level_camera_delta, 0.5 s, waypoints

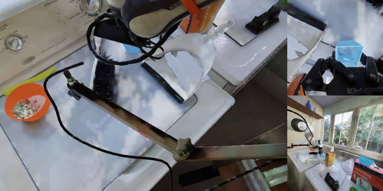R -31 497 475, 9 97 21, -94 1 34, 62. Camera 533, 0 89 46, 100 0 0

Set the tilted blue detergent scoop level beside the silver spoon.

R504496498501499500460
